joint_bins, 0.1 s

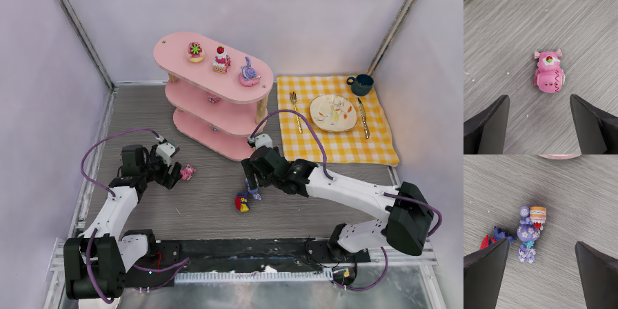R joints 54 77 53 -28 21 24, 229 -62 122, 62 27 -73, 41 -91 1, 69. L joints 1 60 28 -12 33 30, 271 236 85, 62 -52 -58, -66 -75 -4, 65. Camera -174 26 955, 50 0 -87, -1 -100 -1

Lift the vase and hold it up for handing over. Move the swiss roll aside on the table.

130 130 125 132 129 131 204 129 128 127 126 128 130 191
